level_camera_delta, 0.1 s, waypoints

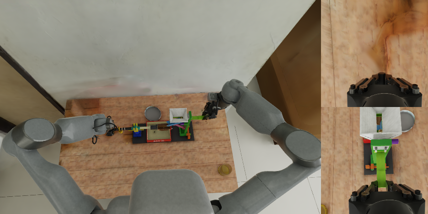R 242 1056 455, -25 97 -1, -4 0 100, 20. L -282 1186 429, 0 97 23, -7 -23 97, 16. Camera 1272, 0 90 44, 100 0 0

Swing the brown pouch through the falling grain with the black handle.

R500499500500500500480 L502500488500490500484
